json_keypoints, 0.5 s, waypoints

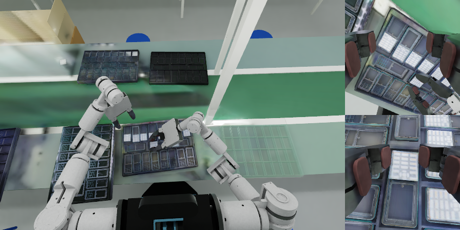R 451 113 29, -11 67 -74, 99 13 -2, 53. L 583 278 159, 1 -1 -100, 55 -84 1, 102. Camera 48 -6 1288, 45 -3 -89, -5 -100 1
{"right": {"points": [463.3, 33.0, 117.2, 414.5, 108.3, 29.6, 486.9, 118.1, 28.1]}, "left": {"points": [581.1, 279.1, 278.8, 616.3, 227.4, 159.6, 549.5, 329.2, 158.0]}}

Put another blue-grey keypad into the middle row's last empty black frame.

{"right": {"points": [464.3, 32.8, 117.0, 409.8, 107.5, 30.1, 491.7, 118.6, 27.6]}, "left": {"points": [581.3, 279.2, 279.0, 616.4, 227.7, 159.8, 549.8, 329.1, 158.2]}}
